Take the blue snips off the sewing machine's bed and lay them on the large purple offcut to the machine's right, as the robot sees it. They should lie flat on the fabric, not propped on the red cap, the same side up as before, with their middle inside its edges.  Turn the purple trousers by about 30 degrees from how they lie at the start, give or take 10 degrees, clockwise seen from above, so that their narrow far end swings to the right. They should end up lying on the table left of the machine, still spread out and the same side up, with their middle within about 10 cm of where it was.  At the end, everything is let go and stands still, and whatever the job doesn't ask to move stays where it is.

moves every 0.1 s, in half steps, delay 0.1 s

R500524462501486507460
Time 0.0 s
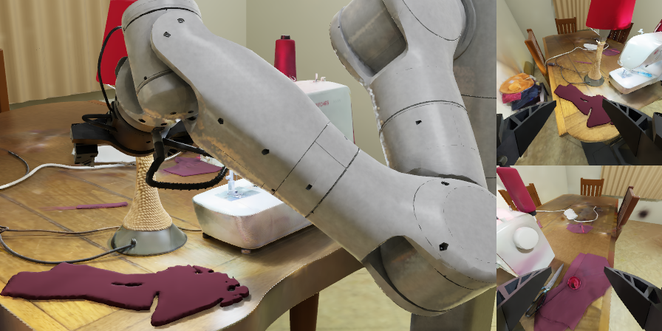C517 R585560607426560529538502592089e676545525 L458557443467559573591501541090e545560379

R496546424504472513460
R503564407501470513460
R501564405501468513460
R498562405501468513460
R496560408500468514473
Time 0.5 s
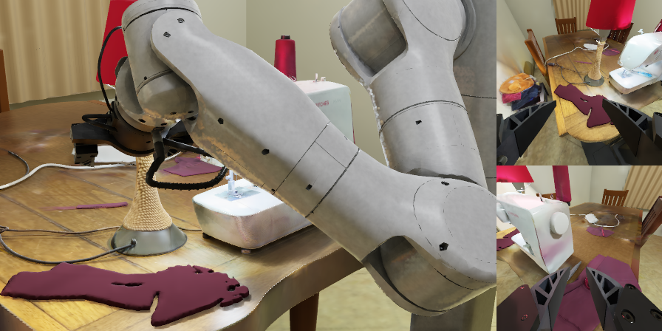C517 R584572587414550511513501599018e678547512 L458557443467559573591501541090e545560379

R484556413501474513492
R475554416500480511500
R456544415498490510500
R444540423498504507500
R430532423498508507500
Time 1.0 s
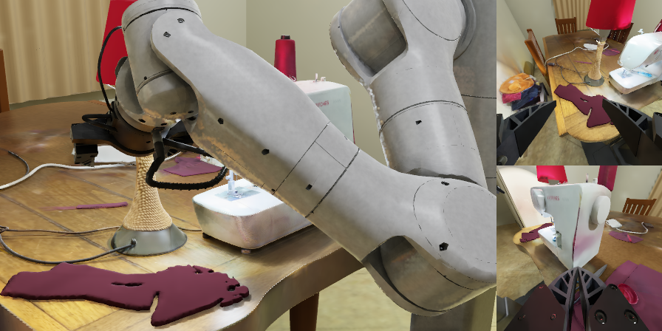C517 R577585567409541497497500600000e676549502 L458557443467559573591501541090e545560379

R424530423498506507500
R420524427498506507500
R420520433498508507500
R420514438498514507500
R418512440498522507500
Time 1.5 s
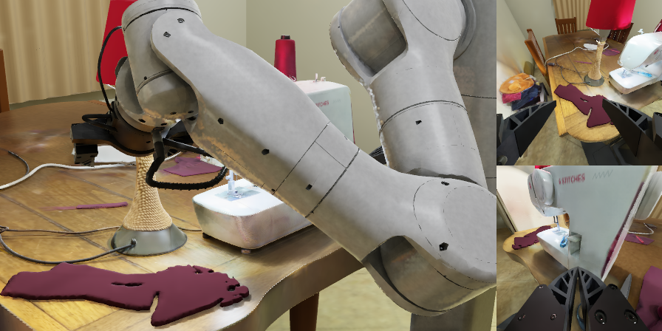C517 R559593550407537506506499600000e672553490 L458557443467559573591501541090e545560379

R417506444498524507500
R418500445498524507500
R418498451498526507500
R417500450497526506500
R449498466497514506500
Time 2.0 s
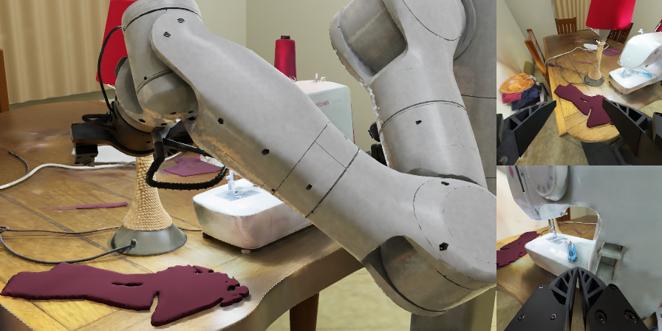C517 R539595538410534528530498596000e662559477 L458557443467559573591501541090e545560379

R481496482496502504500
hold
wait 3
R476500512496504507500
R451500521490508512500
R441504525485508514500
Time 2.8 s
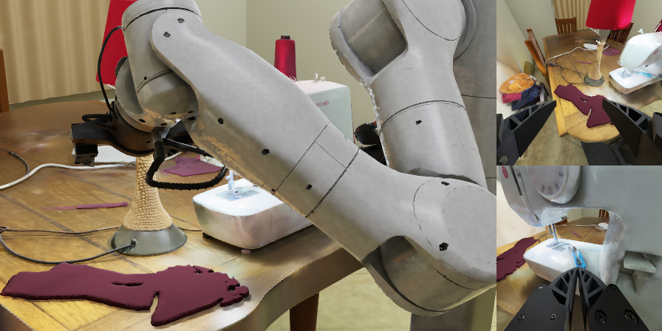C517 R531595536410531532534504594000e656563474 L458557443467559573591501541090e545560379

R441502525487508515500
R464510515493504510500
R484516504
R497522500
R499522501
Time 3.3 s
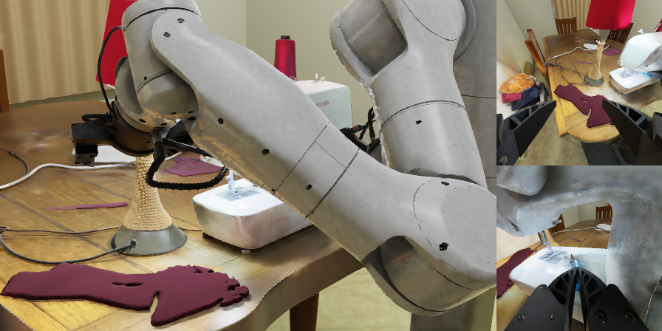C517 R522597540409526533537513592000e646570475 L458557443467559573591501541090e545560379

R500516500
R501510501
R505512490504498496500
R506512478509494495500
R508512471510490493500
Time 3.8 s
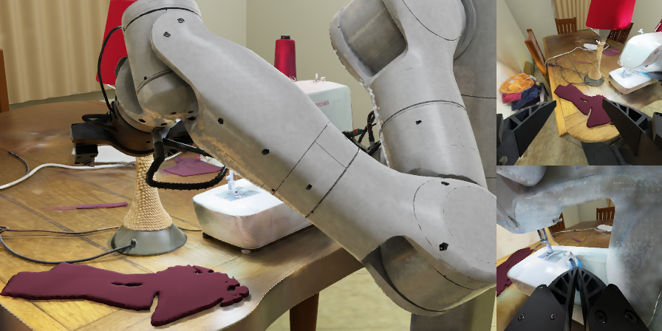C517 R522598540409524533536511592000e646570475 L458557443467559573591501541090e545560379

R508514468510488493500
R508514468510488493500
R507514466510490493500
R503512477506494495500
R503510489
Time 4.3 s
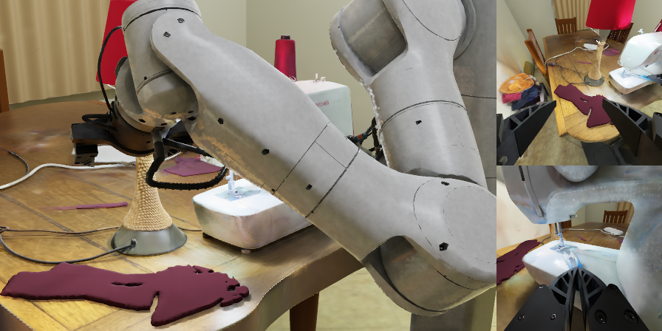C517 R523599533407525528529500596000e651568477 L458557443467559573591501541090e545560379

R504492496
R504476496
R502478496
R500492497
R502502496
